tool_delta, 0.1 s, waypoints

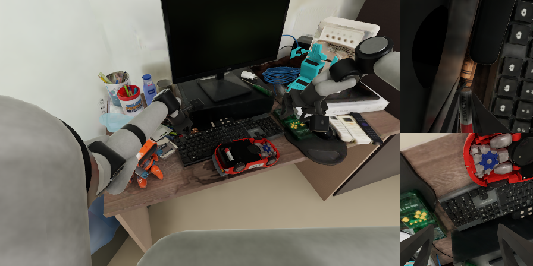R 293 427 485, -18 96 20, -98 -18 -3, 69. L -60 565 564, 32 93 20, 51 1 -86, 12. Base. Camera 586, -1 71 70, 100 1 0

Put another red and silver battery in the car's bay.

R500500500499501500501 L498507496499499500488 B500500500
